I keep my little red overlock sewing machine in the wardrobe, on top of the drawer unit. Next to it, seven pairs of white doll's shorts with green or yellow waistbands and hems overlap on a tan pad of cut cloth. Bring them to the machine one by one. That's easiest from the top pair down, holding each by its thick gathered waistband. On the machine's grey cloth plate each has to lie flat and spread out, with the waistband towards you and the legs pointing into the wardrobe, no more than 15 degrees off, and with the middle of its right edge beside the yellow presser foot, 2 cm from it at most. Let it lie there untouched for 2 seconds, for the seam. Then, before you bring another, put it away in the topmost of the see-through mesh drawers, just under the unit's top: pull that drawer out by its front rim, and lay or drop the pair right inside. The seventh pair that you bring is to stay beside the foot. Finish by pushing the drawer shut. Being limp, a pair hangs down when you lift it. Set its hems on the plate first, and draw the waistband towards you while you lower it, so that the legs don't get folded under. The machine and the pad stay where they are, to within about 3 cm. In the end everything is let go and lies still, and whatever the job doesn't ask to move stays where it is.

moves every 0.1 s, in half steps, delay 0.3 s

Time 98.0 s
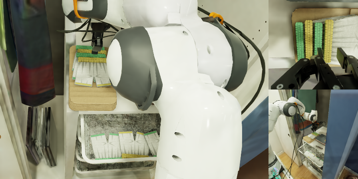C554 R506696429498600501511501401033e535579324

R501508502498498494500
R501508502
R501508502
R501506502
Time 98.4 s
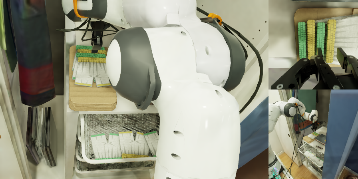C554 R506696430499600501512501401033e535580324

hold
hold
hold
R499496498
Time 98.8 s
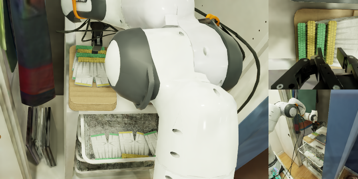C554 R506697430500600500513500401033e535581325

hold
hold
hold
hold
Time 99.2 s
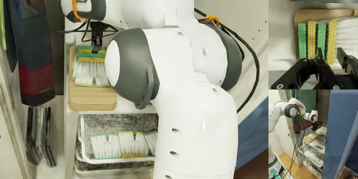C554 R506697431500600500512500401033e535582325

R501508492
R502516487
R501532480500498500500
R503548473500496500500
R501556480
R501558486
R500548494
R500538497
